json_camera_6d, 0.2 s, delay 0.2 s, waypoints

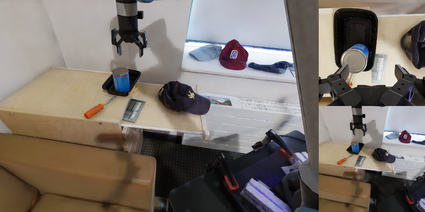R -127 -228 676, -5 75 66, 99 12 -6, 85. Camera 476, 5 -75 -66
{"arm": {"position": [-0.127, -0.228, 0.676], "rotation": [0.122, -0.654, 0.746, 0.991, 0.118, -0.058], "gripper": 0.085}}

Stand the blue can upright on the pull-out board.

{"arm": {"position": [-0.185, -0.184, 0.706], "rotation": [0.110, -0.654, 0.748, 0.993, 0.110, -0.050], "gripper": 0.085}}
